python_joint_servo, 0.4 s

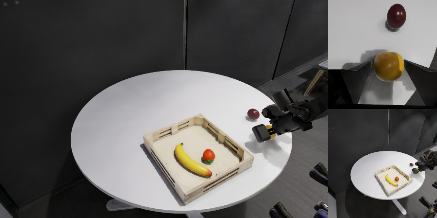R joints -15 139 78 4 6 0, 501 -148 23, 51 -23 -83, -31 -95 8, 73. Camera 215 545 600, 68 -46 -57, -58 -81 -4
arm.servo_j([-0.253, 2.419, 1.360, 0.076, 0.101, 0.005])
arm.gripper.move(0.073)

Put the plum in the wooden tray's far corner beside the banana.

arm.servo_j([-0.241, 2.285, 1.396, -0.040, 0.127, -0.032])
